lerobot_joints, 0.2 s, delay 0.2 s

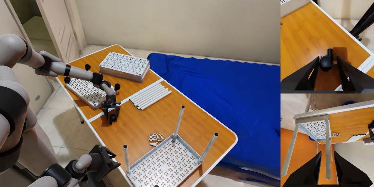R joints -60 110 -123 -145 -123 15 -36, 218 -228 198, 69 -5 -72, 8 100 1, 36. L joints -23 40 -47 -82 -9 -26 -71, 347 73 22, -36 -58 -73, -82 57 -6, 49. Camera 134 -507 860, 40 56 -73, 82 -58 0
{"right_j1.pos": -59.8, "right_j2.pos": 109.9, "right_j3.pos": -122.6, "right_j4.pos": -145.2, "right_j5.pos": -123.4, "right_j6.pos": 14.6, "right_j7.pos": -35.8, "right_grip.pos": 40, "left_j1.pos": -23.2, "left_j2.pos": 40.3, "left_j3.pos": -47.1, "left_j4.pos": -82.2, "left_j5.pos": -8.9, "left_j6.pos": -25.9, "left_j7.pos": -71.3, "left_grip.pos": 55}

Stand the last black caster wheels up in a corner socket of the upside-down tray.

{"right_j1.pos": -59.8, "right_j2.pos": 109.9, "right_j3.pos": -122.6, "right_j4.pos": -145.2, "right_j5.pos": -123.4, "right_j6.pos": 14.6, "right_j7.pos": -35.8, "right_grip.pos": 40, "left_j1.pos": -20.6, "left_j2.pos": 33.9, "left_j3.pos": -40.8, "left_j4.pos": -70.1, "left_j5.pos": -2.6, "left_j6.pos": -36.4, "left_j7.pos": -79.9, "left_grip.pos": 53}
